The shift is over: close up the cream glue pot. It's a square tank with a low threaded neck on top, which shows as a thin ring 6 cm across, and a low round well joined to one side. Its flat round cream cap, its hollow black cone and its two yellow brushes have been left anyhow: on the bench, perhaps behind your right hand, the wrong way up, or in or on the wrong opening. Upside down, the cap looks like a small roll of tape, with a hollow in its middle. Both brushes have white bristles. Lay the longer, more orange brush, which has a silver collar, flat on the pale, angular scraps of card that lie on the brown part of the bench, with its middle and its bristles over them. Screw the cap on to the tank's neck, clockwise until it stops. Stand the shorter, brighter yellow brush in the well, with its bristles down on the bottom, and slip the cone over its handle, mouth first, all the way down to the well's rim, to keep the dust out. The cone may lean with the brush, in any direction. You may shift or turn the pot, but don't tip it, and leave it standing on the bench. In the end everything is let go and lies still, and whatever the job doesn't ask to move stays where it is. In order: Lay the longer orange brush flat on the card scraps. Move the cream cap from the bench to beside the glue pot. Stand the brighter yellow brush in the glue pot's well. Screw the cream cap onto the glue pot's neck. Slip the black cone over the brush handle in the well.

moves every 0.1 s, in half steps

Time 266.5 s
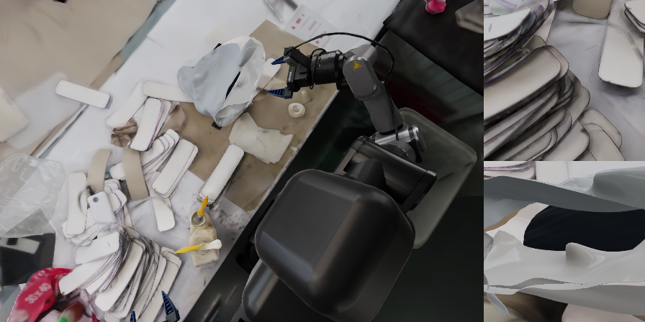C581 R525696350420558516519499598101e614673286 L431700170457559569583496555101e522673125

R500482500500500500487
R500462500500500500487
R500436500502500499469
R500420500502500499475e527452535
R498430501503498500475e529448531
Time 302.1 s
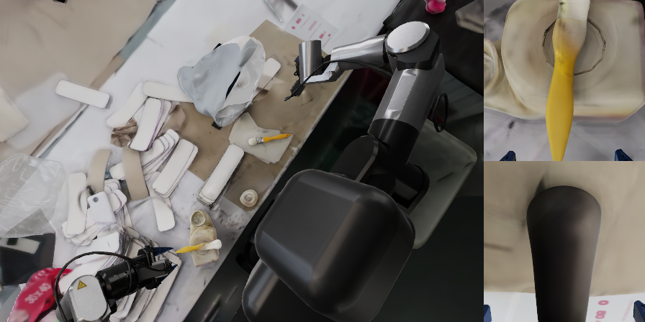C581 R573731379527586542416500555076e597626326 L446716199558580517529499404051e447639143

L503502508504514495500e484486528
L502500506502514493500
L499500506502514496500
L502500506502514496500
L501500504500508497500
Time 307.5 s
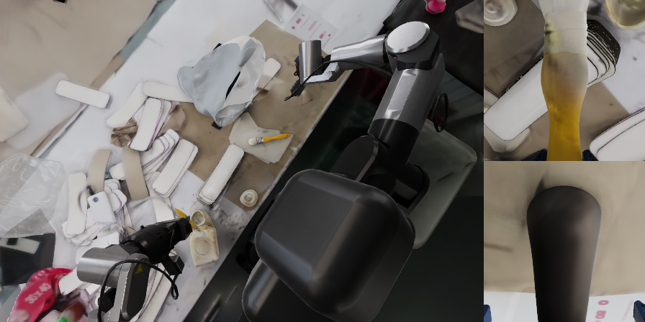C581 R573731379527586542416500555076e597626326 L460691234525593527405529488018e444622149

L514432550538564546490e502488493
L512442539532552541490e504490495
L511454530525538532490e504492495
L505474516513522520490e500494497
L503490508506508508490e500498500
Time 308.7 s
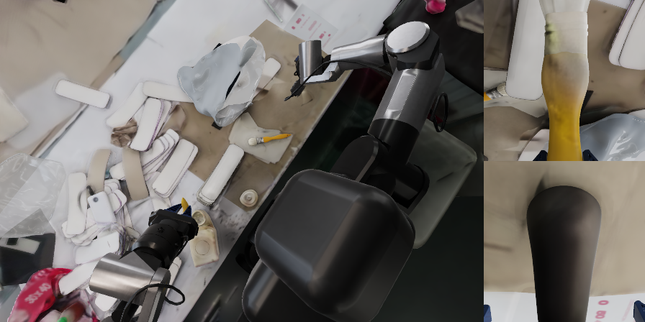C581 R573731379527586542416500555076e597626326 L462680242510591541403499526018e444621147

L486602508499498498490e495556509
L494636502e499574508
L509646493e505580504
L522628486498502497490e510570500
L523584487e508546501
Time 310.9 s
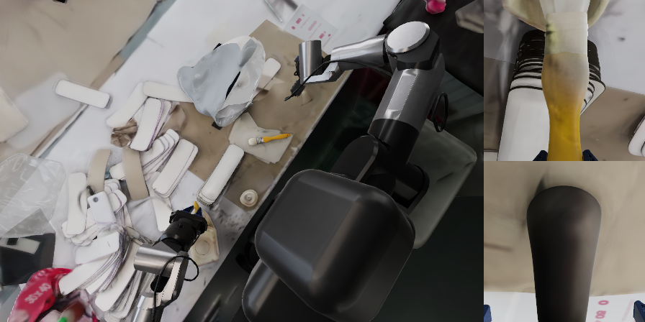C581 R573731379527586542416500555076e597626326 L462726240512590541404501527018e448645146

L499516496
L500516497
L502514496
L500512497
L500510497
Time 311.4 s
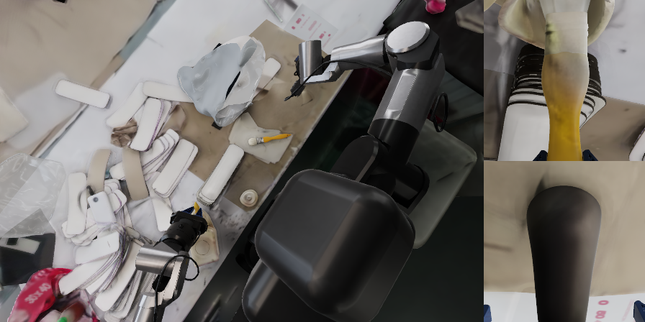C581 R573731379527586542416500555076e597626326 L461729239512590541404501527018e448646146

L500510497
L500510497
L500510497
L502508499
L502508499
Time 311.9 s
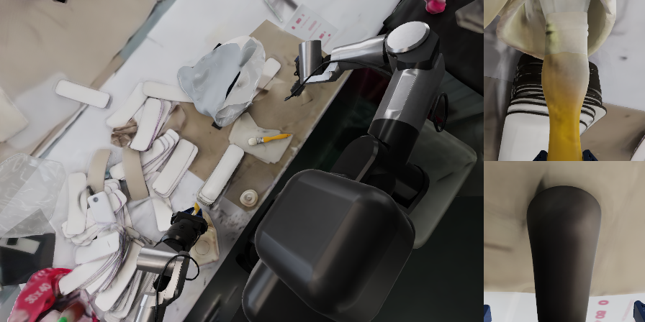C581 R573731379527586542416500555076e597626326 L461731238512590541404501527018e449647146

L502508499
L500508497
L500508497
L500508497
L502508499
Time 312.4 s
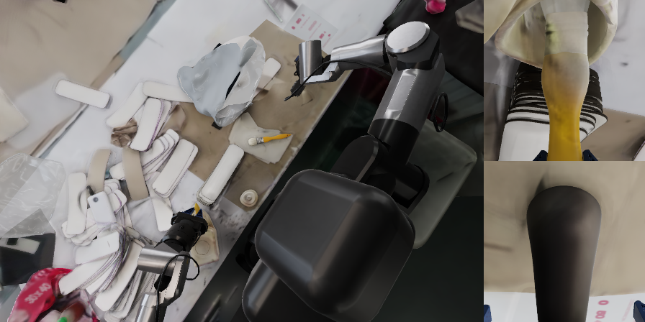C581 R573731379527586542416500555076e597626326 L461732238512590541404501527018e449647145

L502508499
L500508497
L500506497
hold
hold
hold
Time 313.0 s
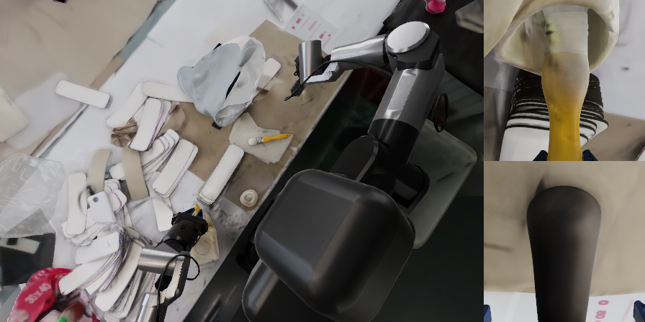C581 R573731379527586542416500555076e597626326 L461733238512590541404501527018e449648145

L500502500500500500524
L500502500500500500524
L500500500500500500517
hold
hold
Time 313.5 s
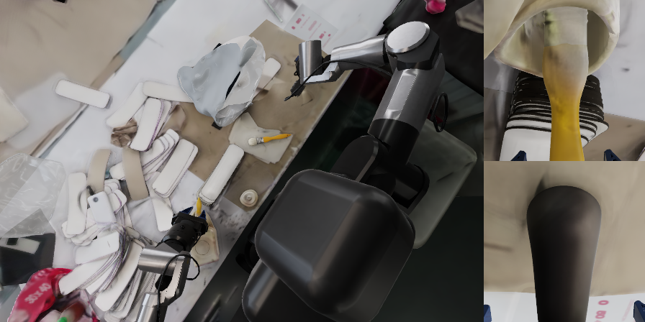C581 R573731379527586542416500555076e597626326 L461734238512590541404501527040e449648145

hold
hold
L498482494
L496464485
L494454482499494498500
L496452482495488496500
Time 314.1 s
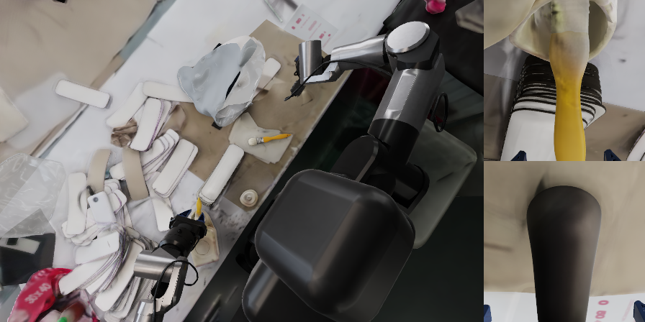C581 R573731379527586542416500555076e597626326 L461727235512591541403503524040e449644143

L505470491489478493500
L511488501488470491500
L522500508490468490500
L526502510490468490500
L529506508490470490500
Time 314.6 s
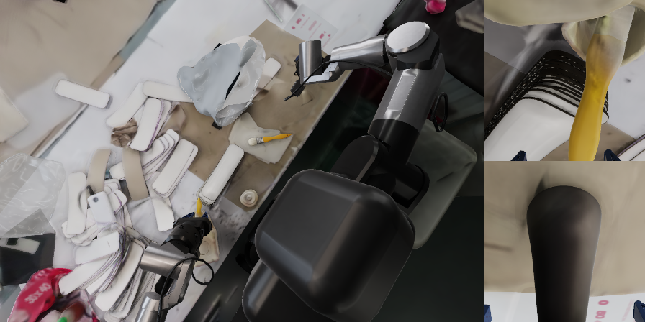C581 R573731379527586542416500555076e597626326 L465725235510594534401512494040e448646146

L529506511489474493500
L522504508494482495500
L525504509494482495538
L524510504491478495538
L530508509494480495525
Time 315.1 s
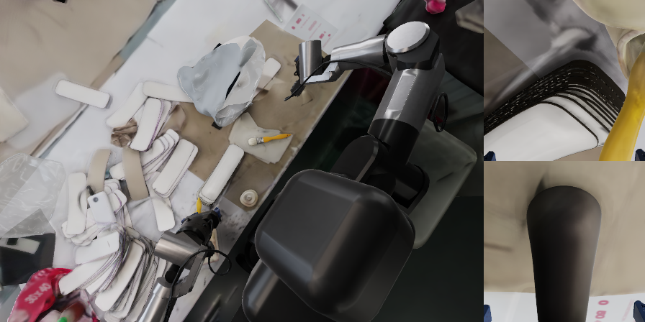C581 R573731379527586542416500555076e597626326 L471727237508595529405516473074e448652153

L526508508494480495524
L529508508494480495519
L526510508492480496511e494508538
L521506507495486496500e489492531
L515506506496488498500
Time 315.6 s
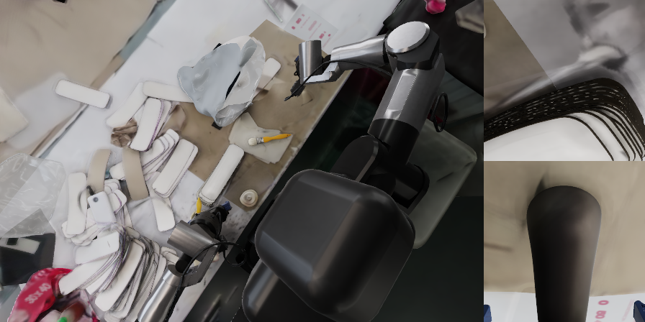C581 R573731379527586542416500555076e597626326 L477729239507597525412518456095e447656161

L521510507494482499500
L526512508493480498500
L523508507495486496500e490492536
L519510505495486496500e487482538
L519510505494484499500
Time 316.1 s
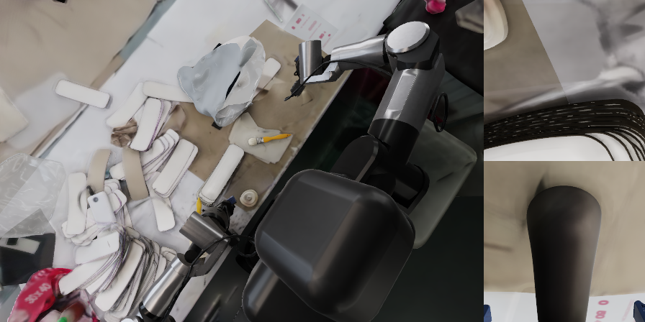C581 R573731379527586542416500555076e597626326 L483732240506598521421518441095e447657169

L525512506494482499500
L522508506494484499500e496494541
L522510506493484498500e493486543
L522508508494484499500
L525510506493482498500
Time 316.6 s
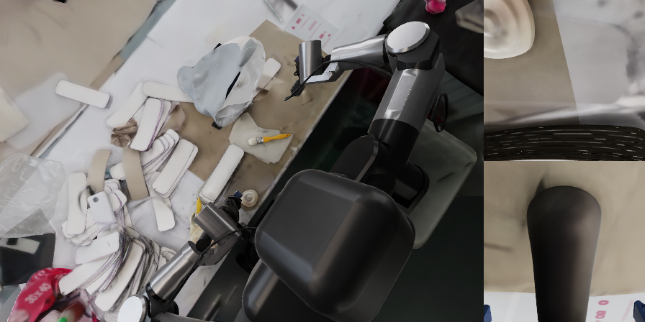C581 R573731379527586542416500555076e597626326 L489734242505598517432515429095e448658179

L519510505494484499500e500492538
L521510507494482499500e497484545
L522510508494482499500
L526510508493482498500
L520508502494484499500e504488538
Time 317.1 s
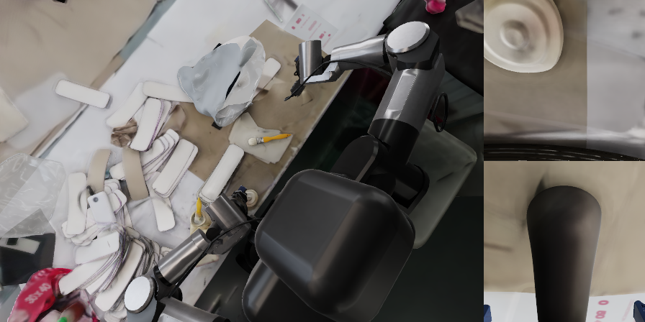C581 R573731379527586542416500555076e597626326 L495737244504599513445513417095e450659189

L521508504494484499500e500480543
L518508506496484501500
L521508507494482499500
L516508505494484499500e508486537
L516506505496484501500e505476542
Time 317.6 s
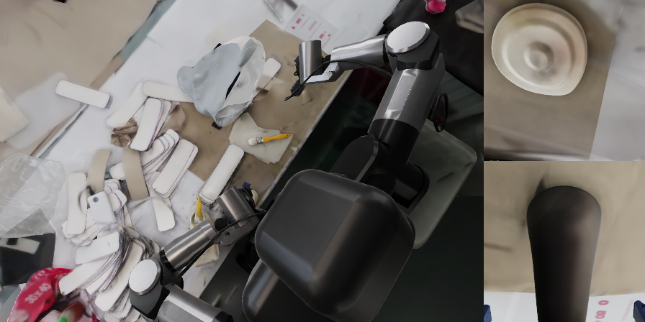C581 R573731379527586542416500555076e597626326 L500739246503600509459509409095e452657198

L511504504497486502500
L515504503496486501500
L512504503494486499500e507482532
L512504503496488498500e505472536
L502502503498494501500
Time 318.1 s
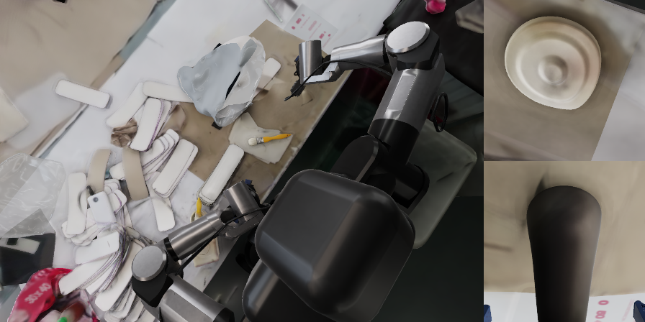C581 R573731379527586542416500555076e597626326 L503740247502600506470507405095e453653205

L506502501497492502500
L508502501497488502500e508476529
L510502503497490500500e506468533
L502502503498492501500
L501502502497492502500
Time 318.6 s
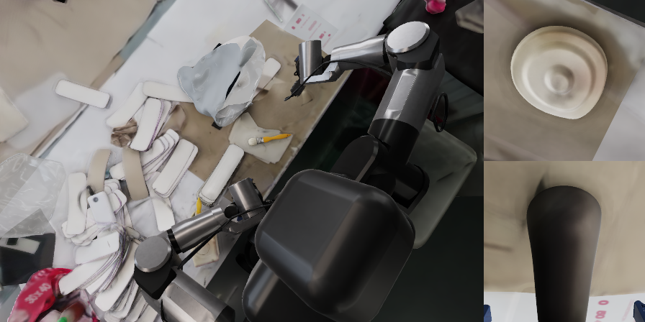C581 R573731379527586542416500555076e597626326 L505740247501600505478505403095e455650210

L506502501496492501500e507480522
L507500502497492500500e507474525
L502500503498494501500
hold
L503502500498494501500
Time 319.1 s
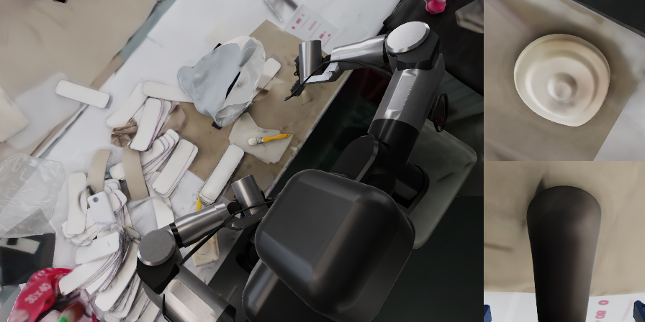C581 R573731379527586542416500555076e597626326 L507741248501600503484503401095e457647215

L503502500498490501500e509482518
L506500501497490500500e509480521
L501500502497492502500
L504502502497490502500
L506500501498490501500
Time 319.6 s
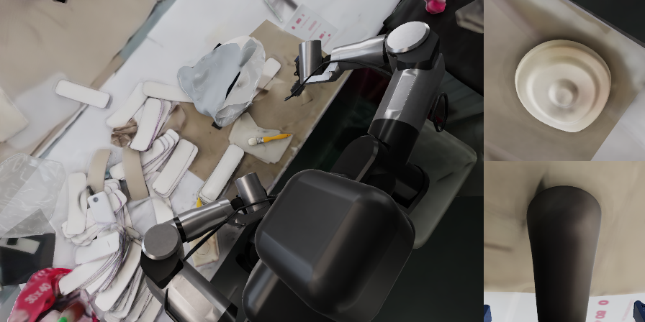C581 R573731379527586542416500555076e597626326 L508741248500600501492501400095e459645218

L504500502498492501500
Le505490509
Le503488508
hold
hold
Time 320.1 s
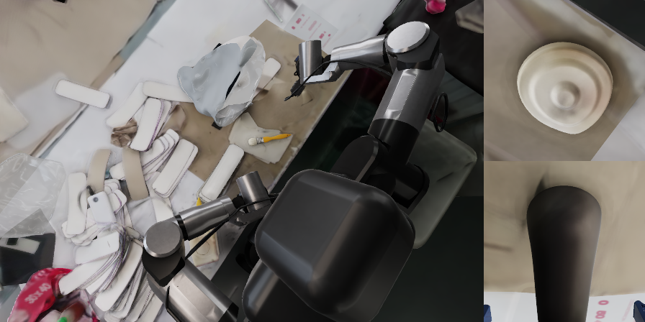C581 R573731379527586542416500555076e597626326 L509741248499600500494500400095e460644219

hold
L502512499
L502524499
L502524499
L502524499
L503528500
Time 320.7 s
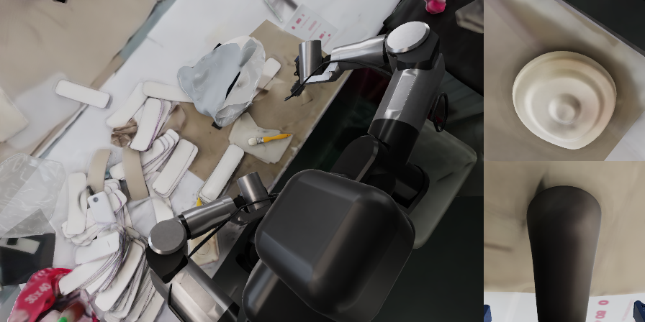C581 R573731379527586542416500555076e597626326 L509746248499600500495500400095e461647219

L503530498500502497500
L503530498e503530488
L499524498e505530486
L499524498
L501526502
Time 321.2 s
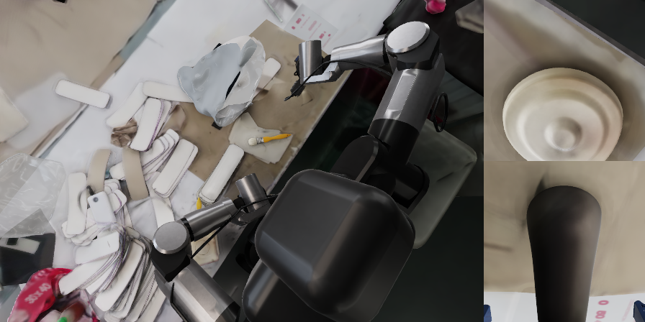C581 R573731379527586542416500555076e597626326 L509753248501600500494500400095e462653217

L502522499
L502518499e506526488
L500520500e506530485
L502518499
L500512500
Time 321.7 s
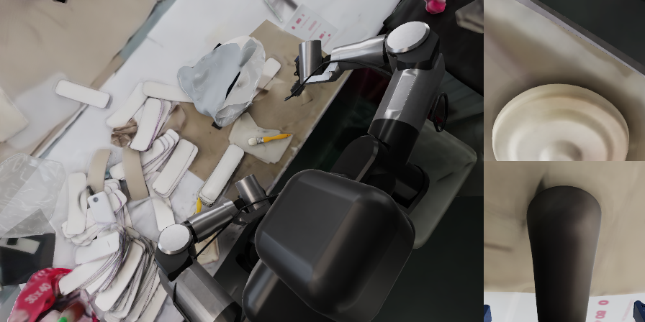C581 R573731379527586542416500555076e597626326 L510758248501600500495500400095e463658215

L501506502500500500460
L500502500500500500460
L500500500500500500466
L500500500500500500483
L500500500500500500483
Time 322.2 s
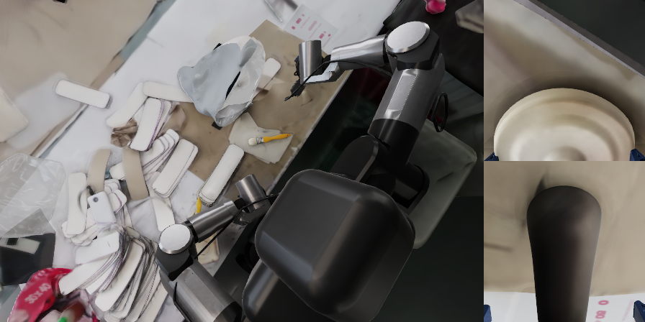C581 R573731379527586542416500555076e597626326 L510758248500600500495500400066e463658215

L500500500500500500483
L500478500
L500458500
L498424504e480462503
L497400502
L498386507
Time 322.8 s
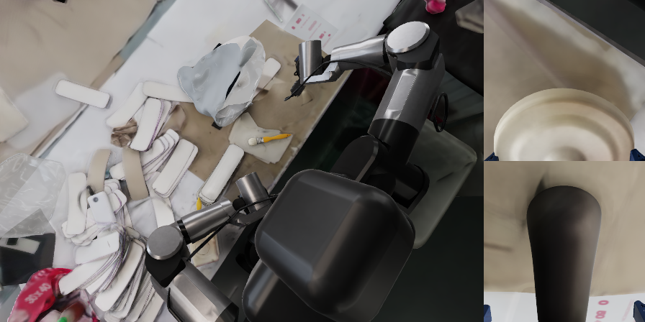C581 R573731379527586542416500555076e597626326 L510741247501600499495499400066e460649216

L496384505
L498388507e485402519
L498392504e489392519
L493414508
L495438506
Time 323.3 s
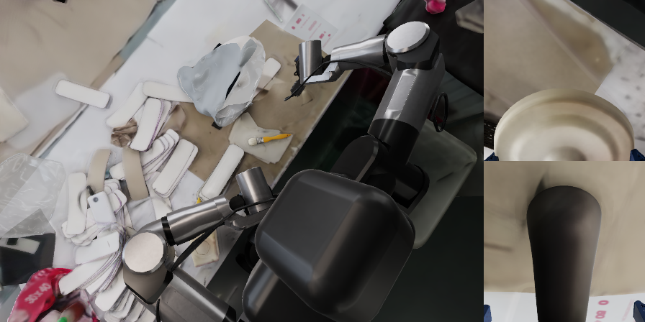C581 R573731379527586542416500555076e597626326 L510717247501600499495499400066e456631219

L497470502e501460504
L498490501e504472505
hold
hold
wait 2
L494500499e496500495
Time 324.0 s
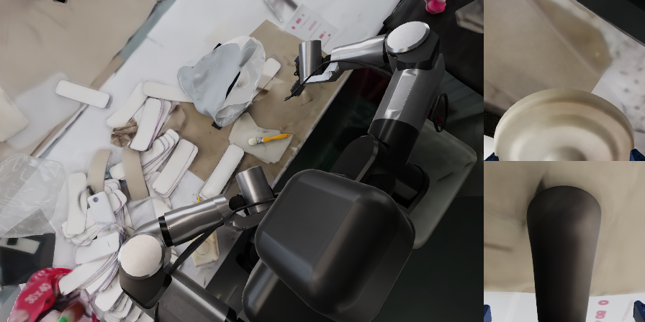C581 R573731379527586542416500555076e597626326 L509714248500600500495500400066e455626218

L482498499502502499490e484502479
L462498497504504495490e467506457
L444498493504504492490e453510433
L428498483504504492490e447512412
L415500472505506494490e448512394
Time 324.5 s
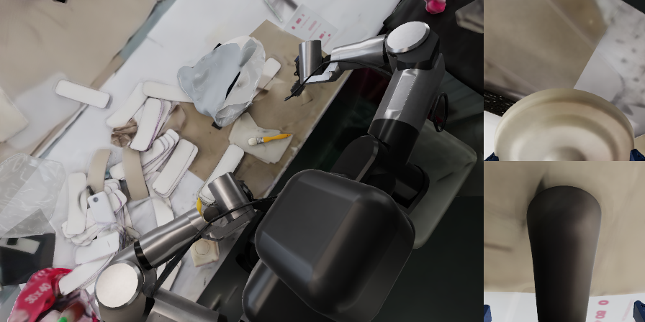C581 R573731379527586542416500555076e597626326 L496714245505600502490503401066e447627203

L406504457506506495490e453510377
L400508441506506498490e461506365
L400510423503506500490e476502362
L404510413500506503490e490496363
L412508404498506504490e503488371
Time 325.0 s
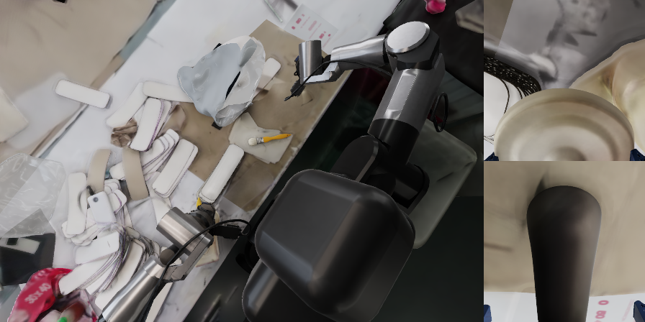C581 R573731379527586542416500555076e597626326 L471715227506600505481506402066e440627170

L424506402496508505490e515482382
L436504405495508506490e521480400
L450502417495506506490e521480420
L465500436495504506490e519482442
L480500462e511490469
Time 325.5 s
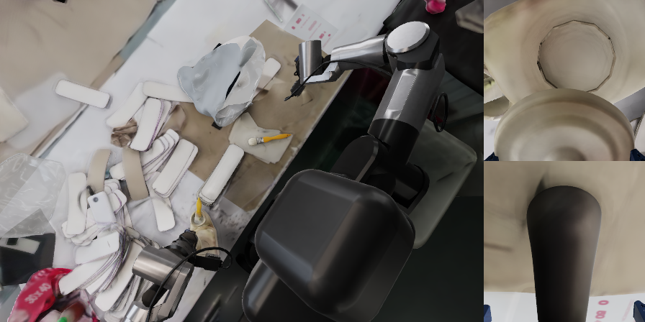C581 R573731379527586542416500555076e597626326 L458716207501600500476500403066e444623149

L493500485e504496489
hold
hold
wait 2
L507508499
L518514496
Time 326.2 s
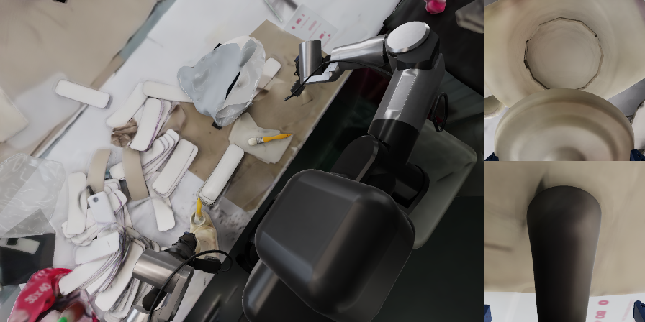C581 R573731379527586542416500555076e597626326 L458717206500600500475500403066e444623147

L523516494
L523518494
L522518496
L522518496
L520516497e495502514
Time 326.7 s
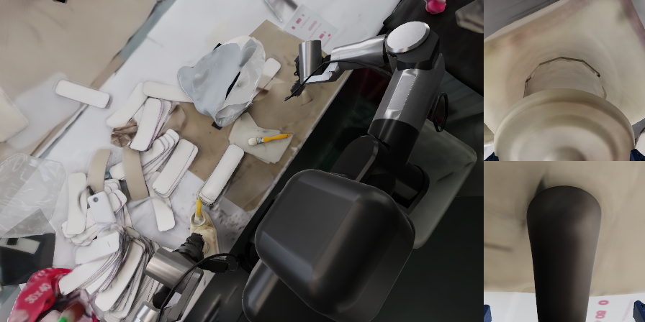C581 R573731379527586542416500555076e597626326 L463721204500600500476500403066e444626148

L519514495e494500515
L512508499
L507510499
L506514501
L506516498
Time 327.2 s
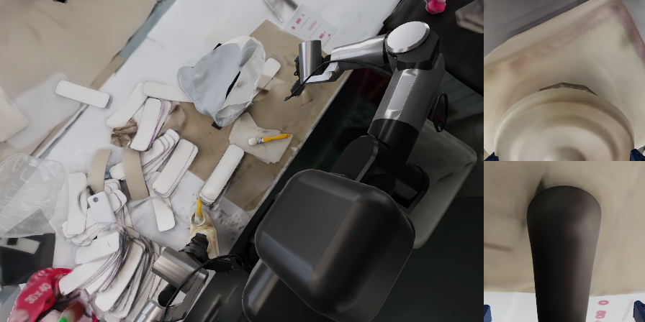C581 R573731379527586542416500555076e597626326 L465723204500600500475500403066e443626150

L506514498
L504512499
L504512499
L503512500
L504510499e496500511
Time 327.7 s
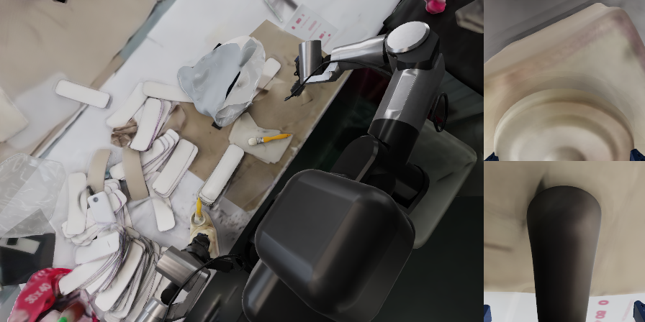C581 R573731379527586542416500555076e597626326 L466727204500600500475500403066e443628150

L503508500e496496511
L498506501
L498506501
L500508500
L500508500
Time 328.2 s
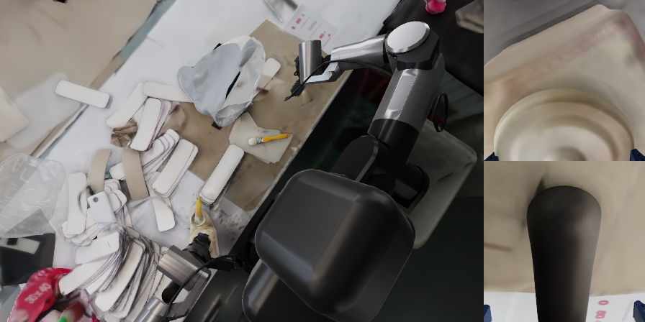C581 R573731379527586542416500555076e597626326 L466728204500600500475500403066e443628151

L500508500
L500508500
L500510500
L500510500
L500508500
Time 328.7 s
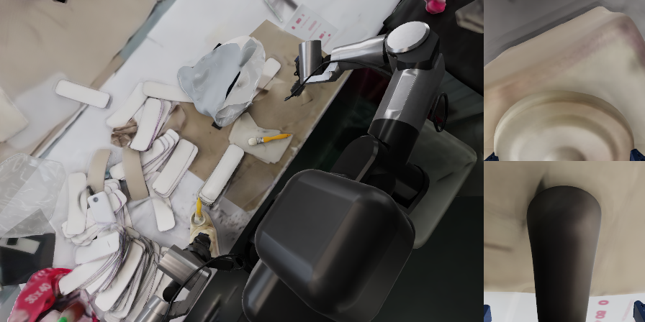C581 R573731379527586542416500555076e597626326 L466730204500600500475500403066e443629152

L500506500
L500504500
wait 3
L500504500498516501490
L500504500498532501490
L500504500500564500490
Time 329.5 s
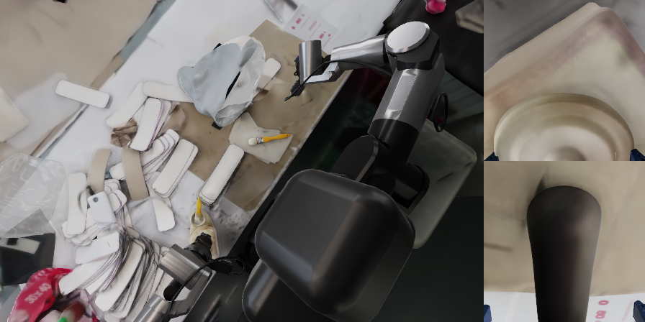C581 R573731379527586542416500555076e597626326 L466730204500600500456500410066e442629152

L500504500500588500490
L500502500500594500490
L500502500500596500490
L500500500500500500490
L500500500500500500490
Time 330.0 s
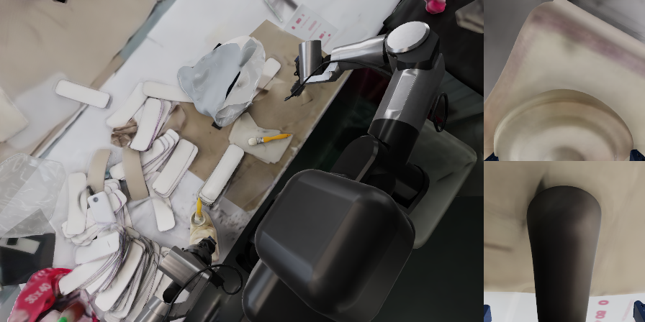C581 R573731379527586542416500555076e597626326 L466730204500600500428500430066e442627152

L500500500500522500490
L500500500500510500490
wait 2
L500504500
L500506500
L500506500
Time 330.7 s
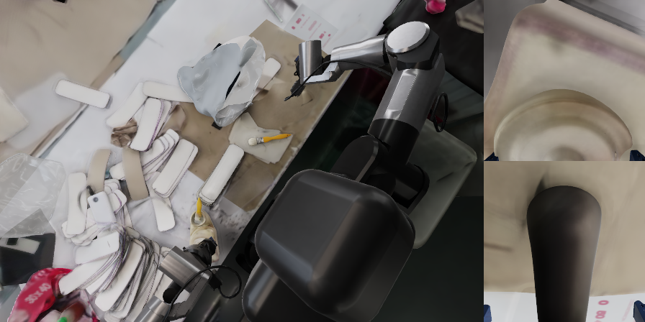C581 R573731379527586542416500555076e597626326 L466730204500600500422500438066e442627153

L500504500
L500504500
L500504500
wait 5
L500504500500514500490
L500502500500530500490
L500502500500536500490
L500504500500536500490
